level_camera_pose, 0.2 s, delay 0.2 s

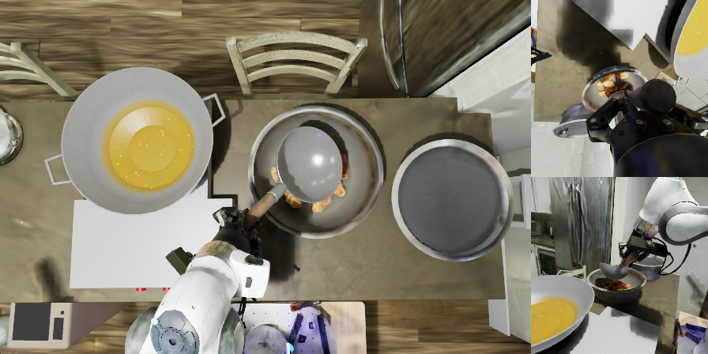R -43 720 -23, 21 89 41, -58 -22 79, 31. Camera 1011, -1 99 10, 100 1 0
R489680244521589541442478579031

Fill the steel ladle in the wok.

R501667240486586548453451574000
